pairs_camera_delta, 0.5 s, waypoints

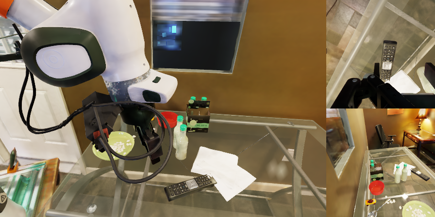R -35 109 427, 14 83 55, -42 -45 79, 70. Camera 546, 1 -87 -50

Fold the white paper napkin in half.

position x=+76 y=+20 z=+27 rotation rx=-0.5 ry=-3.1 rz=+0.5 grip=-10
